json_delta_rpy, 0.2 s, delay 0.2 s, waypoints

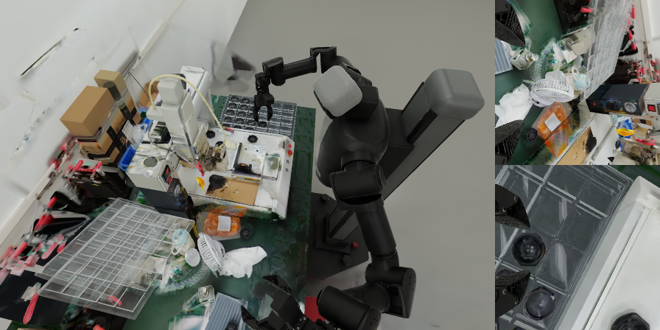R 367 -367 125, -10 19 -98, 88 48 0, 56. L 270 557 366, 71 -40 -58, -49 -87 -1, 92. Camera 259 670 1201, 11 -55 -83, -98 -19 0

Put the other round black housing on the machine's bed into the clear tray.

{"right": {"position": {"x": 7.5, "y": 34.8, "z": 40.5}, "rotation": {"roll": 1.0, "pitch": 0.2, "yaw": -8.0}, "grip": 0.69}}
